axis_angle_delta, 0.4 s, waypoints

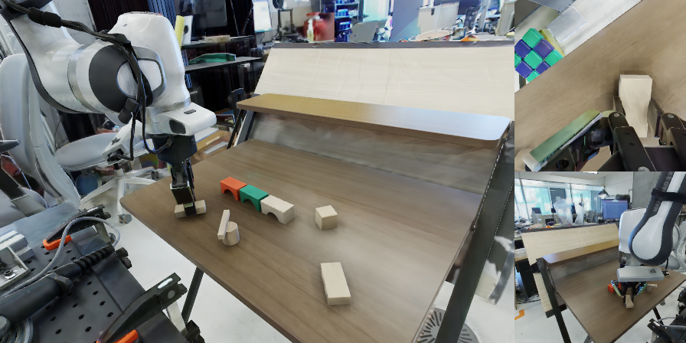R 496 89 18, 0 0 -100, 53 85 0, 28. Camera 283 -398 334, 57 69 -45, 74 -67 -10

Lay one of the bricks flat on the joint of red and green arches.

position: 2.7 -1.2 4.2; rotation: 0.00 0.02 -1.00 16.4; gripper: 0.0
